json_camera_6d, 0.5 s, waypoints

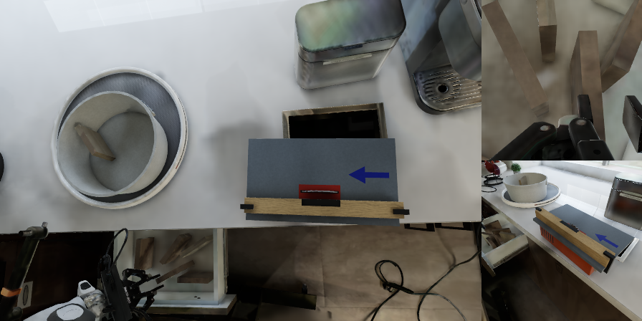R -250 364 910, 64 -6 77, 40 87 -27, 28. Camera 881, -16 -18 -97
{"arm": {"position": [-0.250, 0.364, 0.910], "rotation": [0.654, -0.481, -0.584, 0.405, 0.874, -0.268], "gripper": 0.028}}

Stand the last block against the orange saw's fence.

{"arm": {"position": [-0.303, 0.247, 0.769], "rotation": [0.927, -0.096, -0.363, 0.019, 0.978, -0.208], "gripper": 0.028}}
